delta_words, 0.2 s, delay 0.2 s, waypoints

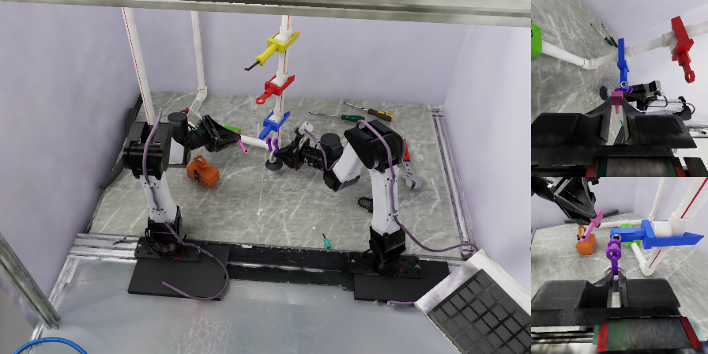R 33 1055 1070, -86 4 50, 50 -1 87, 10. L -104 1007 1093, 81 13 57, 32 -91 -25, 19. Camera 1165, -1 74 68, 100 1 0

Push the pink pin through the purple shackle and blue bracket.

R tipnear 1 close 10 L left 19 up 29 away 46 tipnear 6 ccw 18 tipright 15 close 19
